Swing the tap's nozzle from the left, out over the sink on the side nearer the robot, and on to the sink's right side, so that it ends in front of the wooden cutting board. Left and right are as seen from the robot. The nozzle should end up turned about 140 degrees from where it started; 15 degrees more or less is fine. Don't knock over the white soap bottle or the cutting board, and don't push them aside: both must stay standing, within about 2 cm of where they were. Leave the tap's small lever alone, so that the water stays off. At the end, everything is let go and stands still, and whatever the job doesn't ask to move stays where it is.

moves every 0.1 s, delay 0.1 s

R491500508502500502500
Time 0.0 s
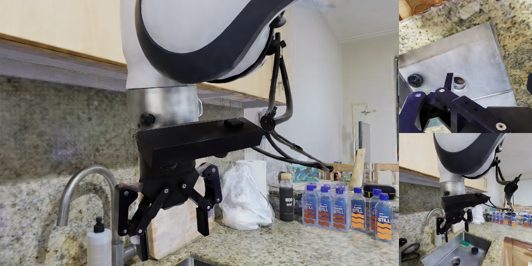C500 R494544345506598519417515447088e599456288

R481500516504500503500
R463501531507500506495
R449501545510500508495
R437501554512501509492
R431500556512501509500
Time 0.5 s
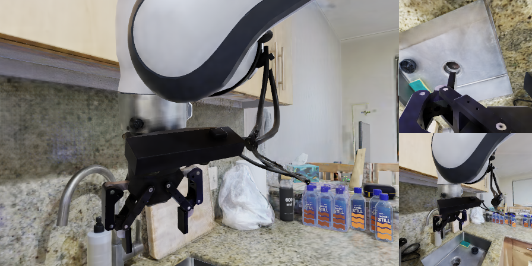C500 R480545357494595529416511447081e590454292

R428500556512501510492
R426500556512501510500
R425500556512501510493
R425500556511500511500
R424500555510500512494
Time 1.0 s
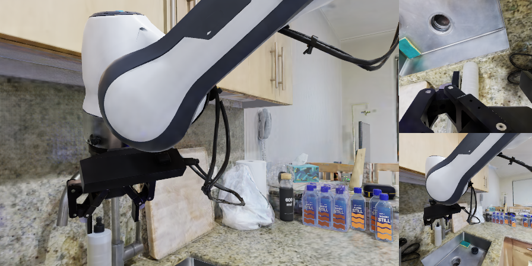C500 R456545378481587546415509449071e572451307

R423500556510500512500
R423500555510501512493
R423500555509500513500
R433500546506500512495
R445501537504500510500
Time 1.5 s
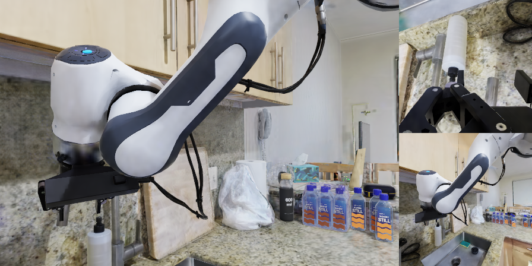C500 R433545396470576558414504449063e559452327

R463500524502501507500
R477497515501501504500
R487495508
R492494505
R495494504
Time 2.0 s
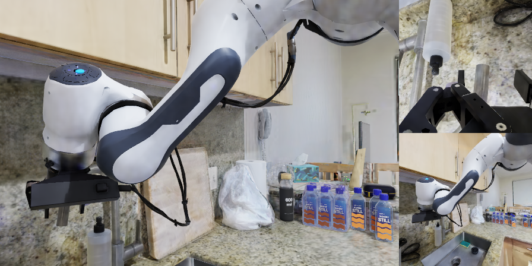C500 R426546400466575557414500449063e554456338

R496495503
R498497503
R499499503
R500500503
R500501502
